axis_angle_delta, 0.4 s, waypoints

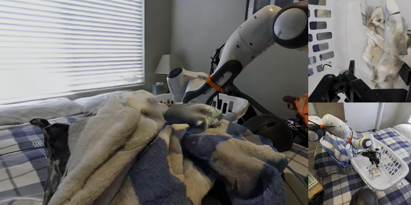R 564 -539 105, -18 -50 -85, 27 80 -53, 70. Camera 454 444 484, 30 -92 -25, -95 -31 1

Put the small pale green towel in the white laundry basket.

position: 1.1 8.6 15.4; rotation: 0.03 0.02 1.00 16.9; gripper: 7.0
